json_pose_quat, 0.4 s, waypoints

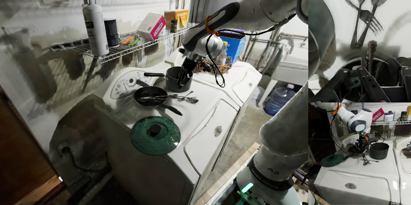R 541 -57 111, 18 26 -95, -81 59 1, 37. Camera 18 532 547, 64 -49 -59, -60 -80 2
{"arm": {"position": [0.541, -0.057, 0.111], "rotation": [0.140, -0.448, 0.880, 0.075], "gripper": 0.037}}

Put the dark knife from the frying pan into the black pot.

{"arm": {"position": [0.542, -0.050, 0.115], "rotation": [0.157, -0.453, 0.874, 0.082], "gripper": 0.038}}
